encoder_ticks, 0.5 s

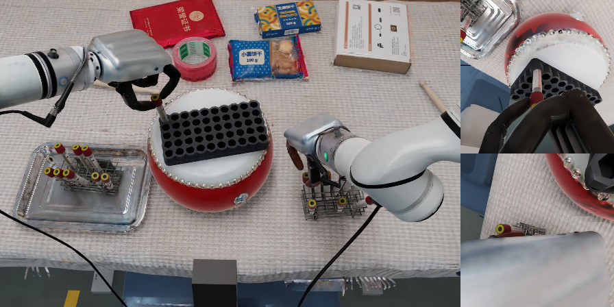R joints 76 -74 6 -125 7 67 -64, 327 -135 87, -28 13 -95, 91 34 -23, 31, tips -14 93 124, -30 119 150, -27 73 82, -42 76 72, -57 80 60. L joints -60 -48 -9 -112 71 32 15, 393 120 210, -20 -32 -93, 72 -69 8, 14, tips 6 100 117, 28 115 143, 27 80 87, 42 86 73, 58 86 61. Camera -12 -17 722, 51 3 -86, 2 -100 -2
2907,1207,2115,624,2130,2811,1323,31,-14,93,124,-30,119,150,-27,73,82,-42,76,72,-57,80,60,1369,1499,1947,772,2857,2415,2214,14,6,100,117,28,115,143,27,80,87,42,86,73,58,86,61

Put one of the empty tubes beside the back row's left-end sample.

2889,1181,2101,642,2102,2819,1327,29,-14,93,124,-30,119,150,-27,73,82,-42,76,72,-57,80,60,1369,1499,1947,773,2857,2416,2214,0,6,100,117,28,115,143,27,80,87,42,86,73,58,86,61
